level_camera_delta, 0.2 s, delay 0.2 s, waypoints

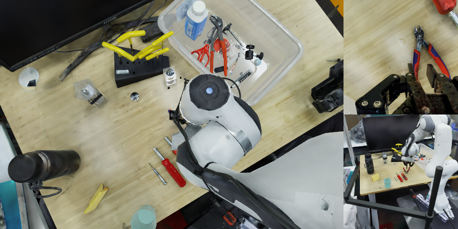R 62 702 93, -1 100 -2, -100 -1 6, 27. Camera 746, 0 99 16, 100 0 0

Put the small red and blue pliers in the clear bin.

R500520503502500499499
